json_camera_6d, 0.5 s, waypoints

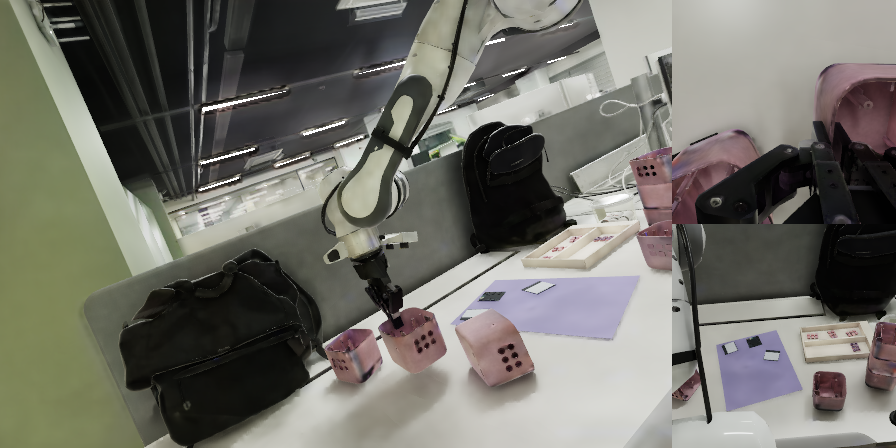R 129 210 716, 40 91 4, 33 -10 -94, 4. Camera 399, -36 -93 -7
{"arm": {"position": [0.129, 0.210, 0.716], "rotation": [0.855, -0.391, 0.341, 0.327, -0.104, -0.939], "gripper": 0.004}}

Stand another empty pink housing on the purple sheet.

{"arm": {"position": [0.094, 0.065, 0.695], "rotation": [0.896, -0.372, 0.241, 0.231, -0.072, -0.970], "gripper": 0.000}}
